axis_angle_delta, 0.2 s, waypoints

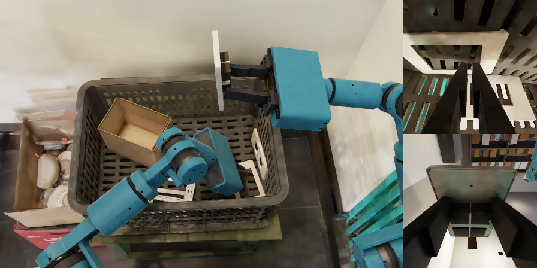R 474 -46 987, 2 98 21, -100 1 3, 40. L 476 -94 584, 11 -53 -84, 98 21 -1, 5. Camera 90 22 1542, 46 -2 -89, -5 -100 0

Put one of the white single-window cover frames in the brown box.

right position: 0.0 0.0 0.0; rotation: 0.35 -0.60 0.72 0.7; gripper: 2.5
left position: 0.0 -0.1 -1.7; rotation: -0.02 -0.02 1.00 1.5; gripper: 0.8
